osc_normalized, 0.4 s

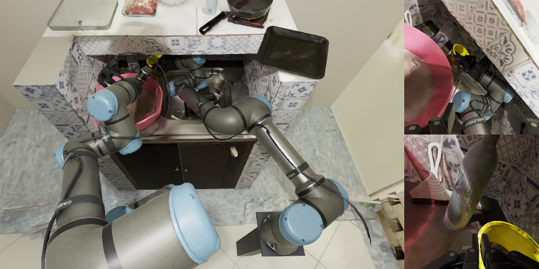R 872 283 235, 29 85 -44, 93 -13 35, 8. L 512 245 486, 86 -14 -48, 29 -65 71, 70. Camera -116 42 1085, 53 -2 -85, -2 -100 2

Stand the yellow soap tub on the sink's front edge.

[-0.014, 0.019, -0.072, -0.008, 0.015, 0.004, 0.99, 0.000, 0.000, 0.000, 0.000, 0.000, 0.000, -0.59]
